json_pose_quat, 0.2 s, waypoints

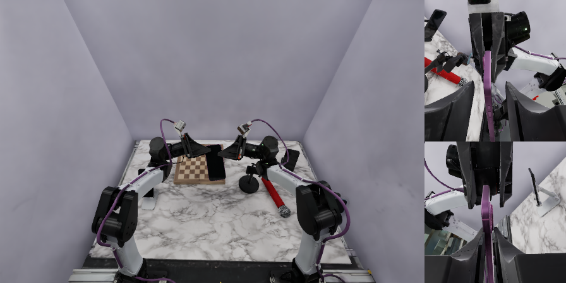R 395 -13 321, 15 98 14, 56 4 -83, 11. L 405 45 334, 27 -95 15, -59 -3 81, 39. Camera -87 21 884, 70 0 -71, 0 -100 -1
{"right": {"position": [0.395, -0.013, 0.321], "rotation": [0.707, -0.640, -0.139, -0.267], "gripper": 0.011}, "left": {"position": [0.405, 0.045, 0.334], "rotation": [0.686, 0.641, -0.108, 0.326], "gripper": 0.039}}

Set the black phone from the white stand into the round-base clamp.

{"right": {"rotation": [0.707, -0.640, -0.139, -0.268], "gripper": 0.000}, "left": {"position": [0.406, 0.045, 0.333], "rotation": [0.686, 0.646, -0.103, 0.319], "gripper": 0.038}}
